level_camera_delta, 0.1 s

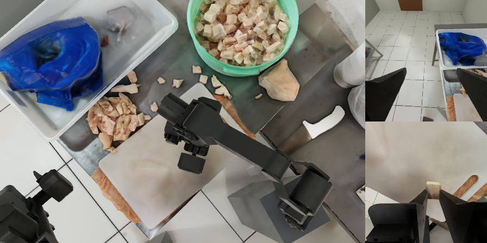R 46 1098 140, 3 100 -3, 29 2 96, 17. L -337 886 8, -50 65 57, 75 0 66, 86. Camera 1226, 0 99 17, 100 0 0

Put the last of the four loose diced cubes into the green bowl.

R511467533504503504497 L500500500500500500500
